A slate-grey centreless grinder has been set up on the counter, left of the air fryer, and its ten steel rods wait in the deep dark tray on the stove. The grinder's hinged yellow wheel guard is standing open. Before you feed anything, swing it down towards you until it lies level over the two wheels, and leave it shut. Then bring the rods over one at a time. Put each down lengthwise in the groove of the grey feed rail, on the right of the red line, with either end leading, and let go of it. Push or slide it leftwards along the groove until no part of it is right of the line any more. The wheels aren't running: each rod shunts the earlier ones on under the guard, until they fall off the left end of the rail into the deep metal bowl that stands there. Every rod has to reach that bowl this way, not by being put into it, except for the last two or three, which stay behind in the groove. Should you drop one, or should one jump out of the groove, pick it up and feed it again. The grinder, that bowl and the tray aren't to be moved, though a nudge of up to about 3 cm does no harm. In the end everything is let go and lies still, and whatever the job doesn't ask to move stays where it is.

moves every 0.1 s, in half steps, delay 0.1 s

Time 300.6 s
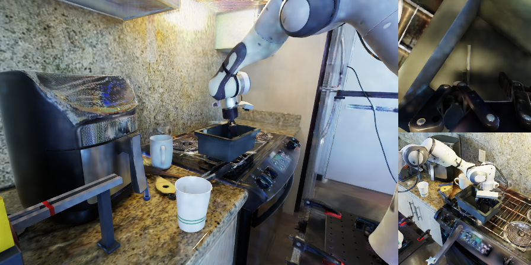C515 R545573479519598500493501400051e569456378

R499526512
R498520514
R496516514
R496514514
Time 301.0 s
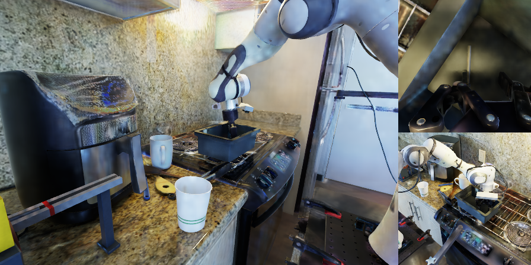C515 R545575479520598500493501400051e569457379

R496514514
R498512514
R497508512
R495504510
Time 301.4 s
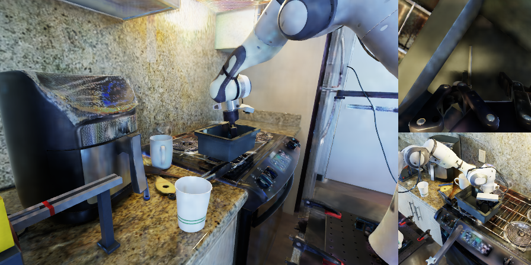C515 R545577480517599499493500400051e569458380

R493502505
R496500502
hold
R502498498
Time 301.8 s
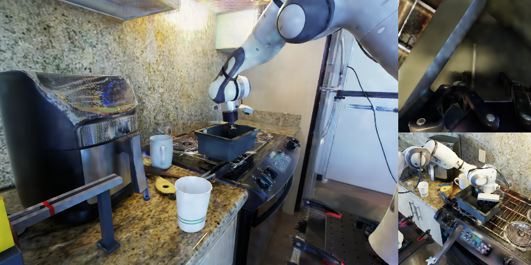C515 R544577481517599499493500400051e569459380

R502498496
R502498496
R502498496
R502498496
R502498496
R502498496
R502498496
R502498498
R502498498
R502498498
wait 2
R502498498500502498460
R502498498500502498460
